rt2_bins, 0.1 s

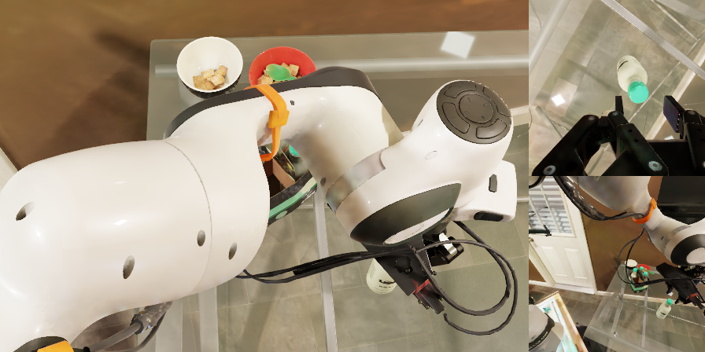R 509 -329 202, 0 0 -100, 46 89 0, 48. Camera 146 -296 1076, 38 18 -91, 43 -90 0

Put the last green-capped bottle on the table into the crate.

0 128 128 128 128 128 128 114
